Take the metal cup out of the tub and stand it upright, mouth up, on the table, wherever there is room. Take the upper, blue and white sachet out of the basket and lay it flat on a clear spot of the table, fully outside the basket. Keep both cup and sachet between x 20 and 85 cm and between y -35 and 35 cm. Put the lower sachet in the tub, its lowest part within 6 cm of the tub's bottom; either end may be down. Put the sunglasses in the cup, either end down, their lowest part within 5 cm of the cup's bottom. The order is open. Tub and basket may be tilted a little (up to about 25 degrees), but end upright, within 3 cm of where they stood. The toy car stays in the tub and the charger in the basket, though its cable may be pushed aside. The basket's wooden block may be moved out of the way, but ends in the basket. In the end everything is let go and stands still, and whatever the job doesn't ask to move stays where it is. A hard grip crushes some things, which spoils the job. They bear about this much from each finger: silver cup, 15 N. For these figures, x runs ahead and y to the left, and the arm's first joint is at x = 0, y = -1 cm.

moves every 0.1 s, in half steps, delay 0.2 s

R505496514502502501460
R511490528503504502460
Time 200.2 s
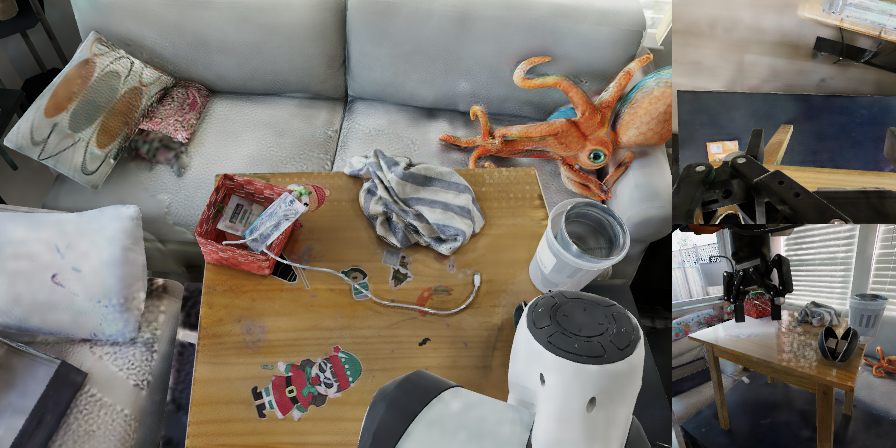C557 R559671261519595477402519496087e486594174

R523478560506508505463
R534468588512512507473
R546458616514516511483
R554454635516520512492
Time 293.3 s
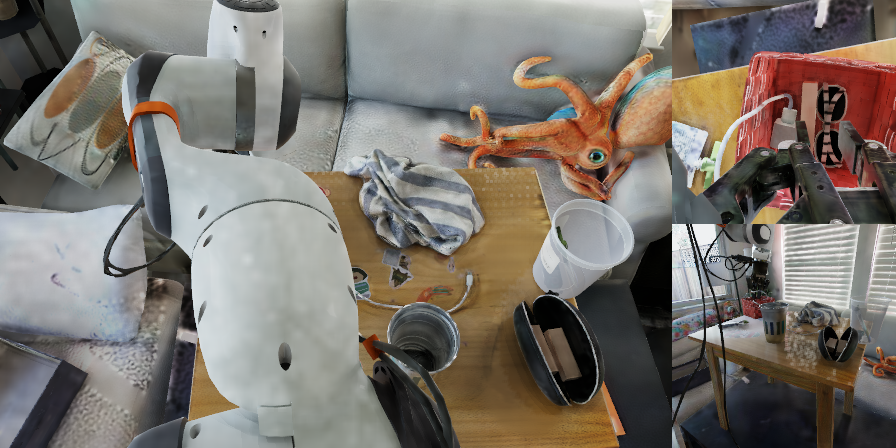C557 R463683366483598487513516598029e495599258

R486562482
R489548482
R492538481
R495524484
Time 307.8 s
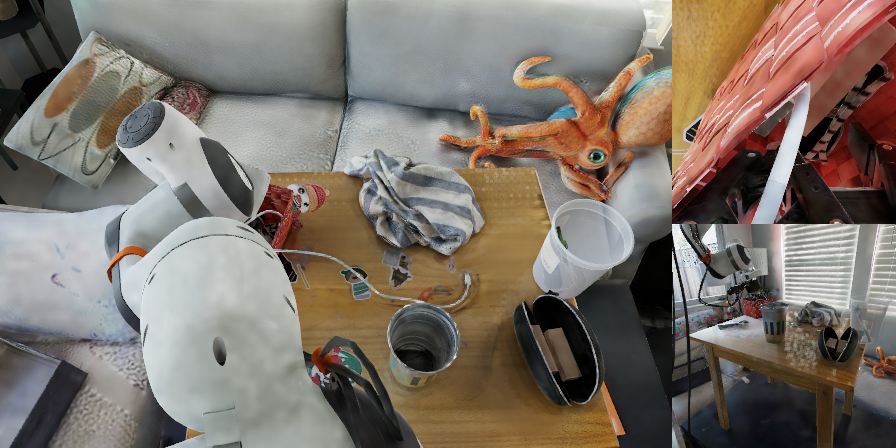C557 R473702371530594518458496591042e490596254

R501500486
R501500486
R501498486
R501496488
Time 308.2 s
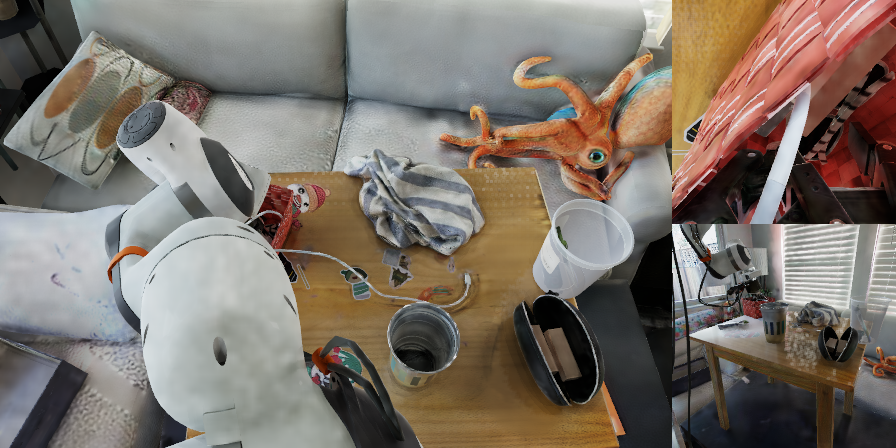C557 R473702371530594517458497591042e490596254

R501496488
R500496493
R500496497
hold
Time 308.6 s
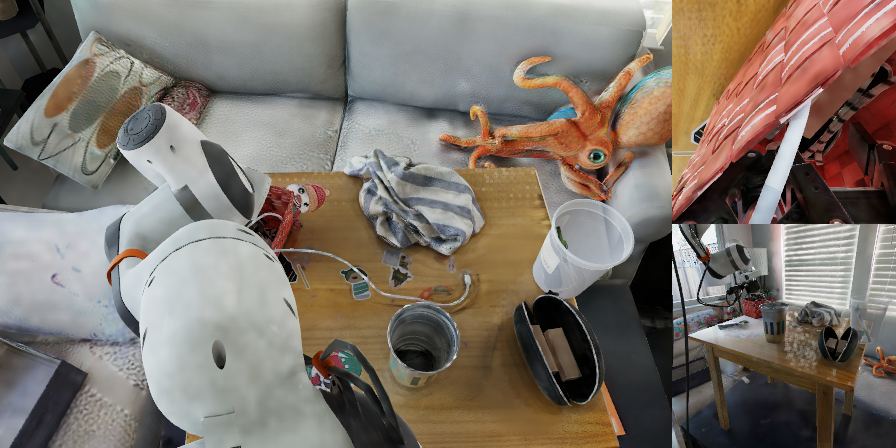C557 R473702369530594517458497591042e490596253

hold
hold
hold
hold
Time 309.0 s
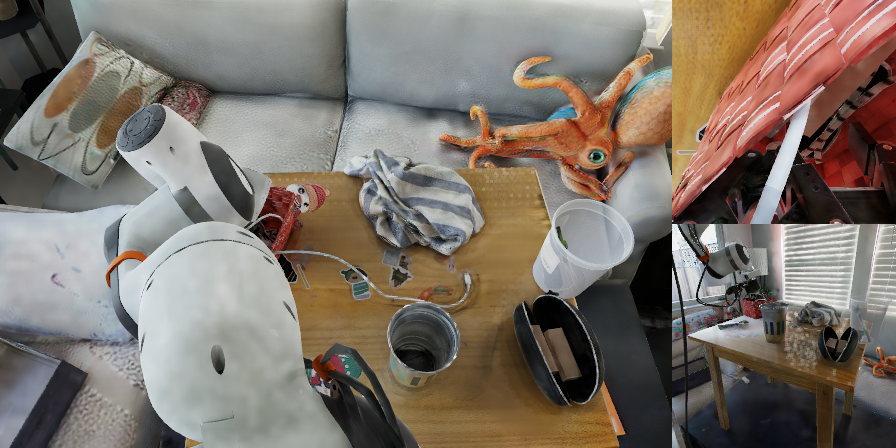C557 R474701369530594517458497591042e490595252

hold
R503500500495502504500
R508500496490504507500
R508506499491504506500
R509508502493504502500
R503508502
R499506502
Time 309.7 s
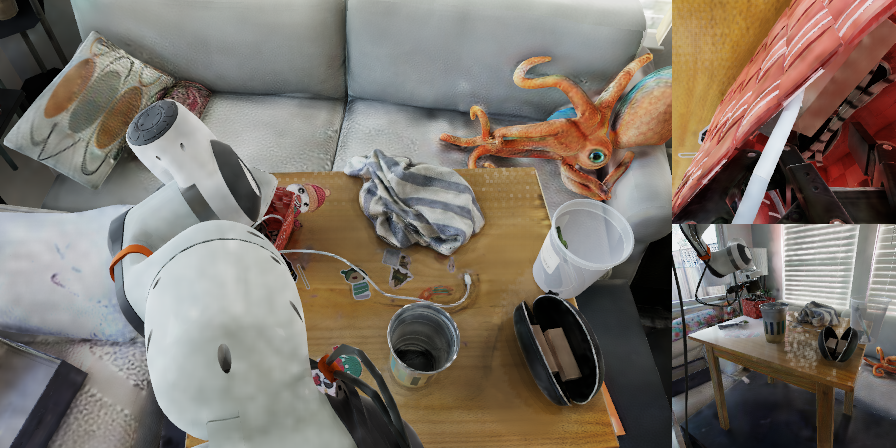C557 R474702368527595515459497591042e491595252

R499506502
R499506502
R500506503
R500506503
R500506503
R499506504
R499506504
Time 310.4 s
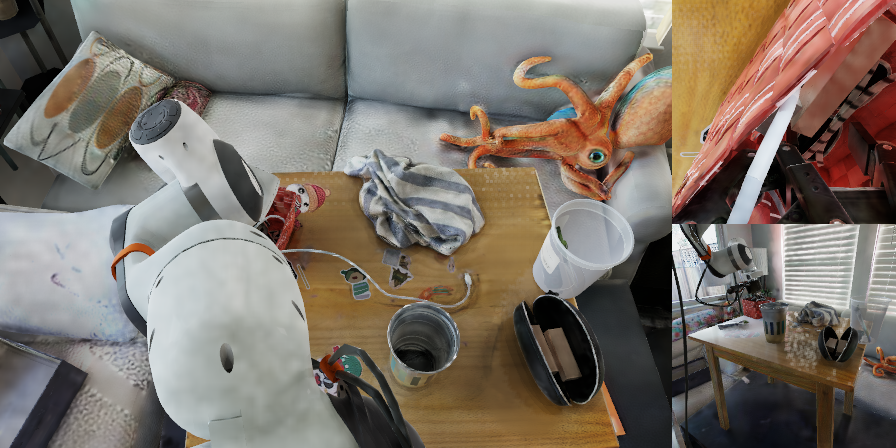C557 R475702368527595514460498591042e491595252

R499504504
R499504504
R498504503
R498504503
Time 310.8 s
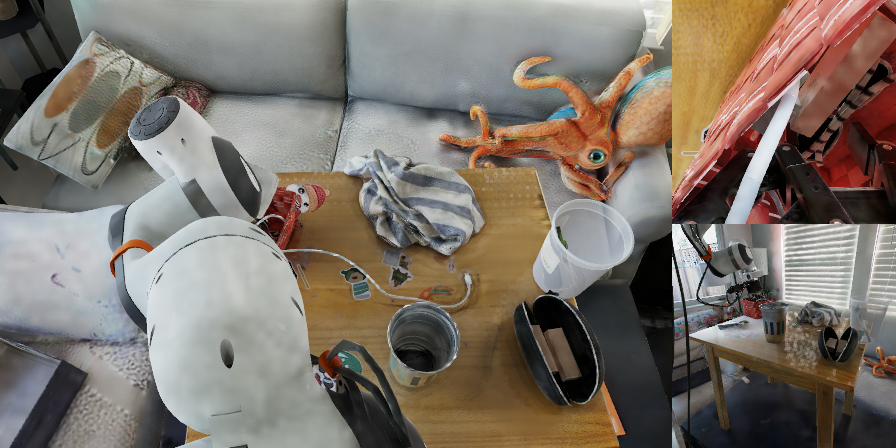C557 R475702368528595512460500592042e491596253

R499504502
R498504499
R498504499
R498504499
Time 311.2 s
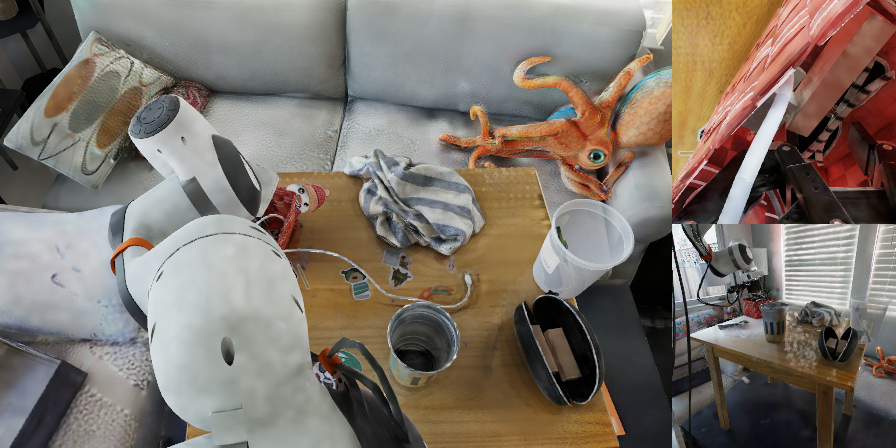C557 R475702369527595512460499592042e491596254

R498504499
R498504499
R498504499
R498504499
R498498499
R497490500
R500488497499502504500
R502486494497504508500
R502486494497504508500
R502486494
R504486495
R504486495
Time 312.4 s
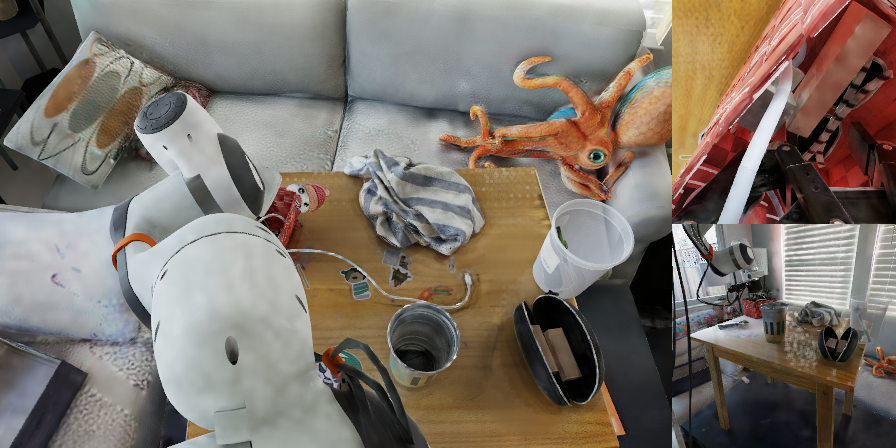C557 R474702368525596511462499593042e491596254

R504486495
R504486495
R504486498
R504486498
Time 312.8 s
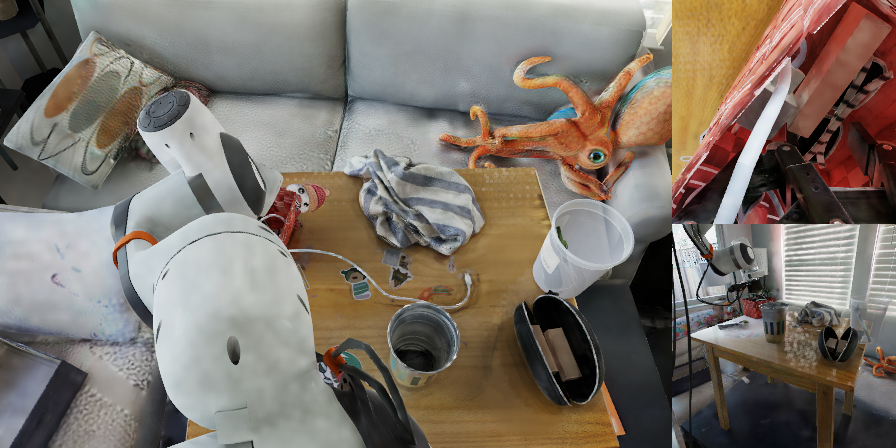C557 R474702368524597510462499593042e491596254

R504486498
R504488498
R502490497
R501494498
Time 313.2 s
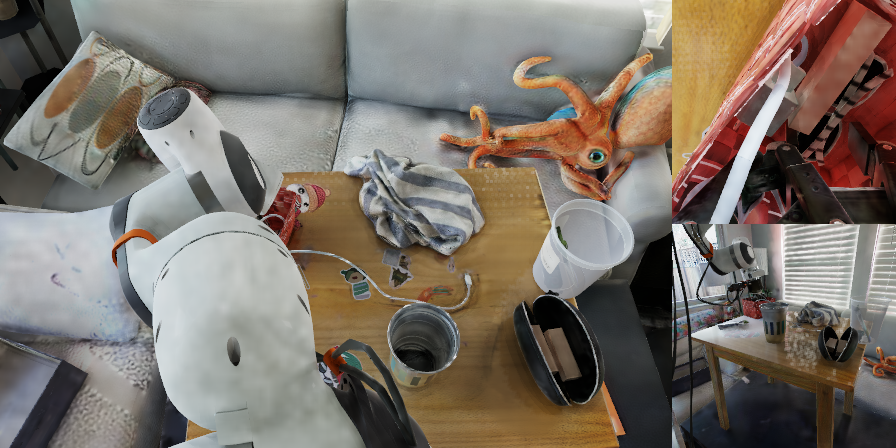C557 R474702368524597510462500593042e491596254

hold
hold
hold
hold
